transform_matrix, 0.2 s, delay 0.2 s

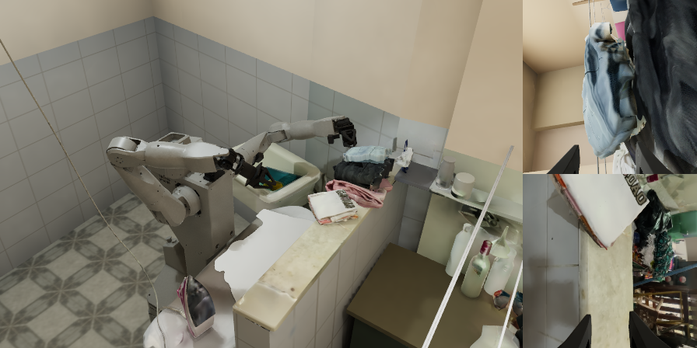R 491 -109 501, 71 44 -56, 63 -2 78, 25. L 584 460 444, 60 -80 5, 20 9 -97, 36. Base. Camera 1291 -1365 1572, -46 68 -56, 83 56 0
right matrix: -0.333 0.626 0.705 0.491 0.897 -0.020 0.441 -0.109 0.290 0.779 -0.556 0.501; gripper: 0.025
left matrix: -0.776 0.203 0.598 0.584 -0.592 0.093 -0.800 0.460 -0.218 -0.975 0.048 0.444; gripper: 0.036
base: 0.000 0.000 0.000

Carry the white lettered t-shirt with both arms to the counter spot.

right matrix: -0.333 0.625 0.707 0.491 0.898 -0.020 0.440 -0.109 0.289 0.781 -0.554 0.501; gripper: 0.026
left matrix: -0.774 0.208 0.598 0.583 -0.594 0.090 -0.800 0.461 -0.220 -0.974 0.054 0.446; gripper: 0.038
